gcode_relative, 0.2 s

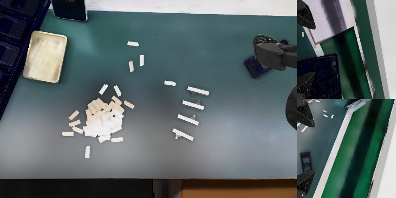R 383 -442 255, 53 21 -82, 38 -92 1, 92. L 401 412 238, 72 -38 -58, -46 -89 1, 92. Camera 156 -209 850, 18 -5 -98, 1 -100 5

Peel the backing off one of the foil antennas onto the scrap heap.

T2 G91 G1 X22.4 Y-47.5 Z-20.7 A-0.6 B-0.2 C-5.4 S92.4
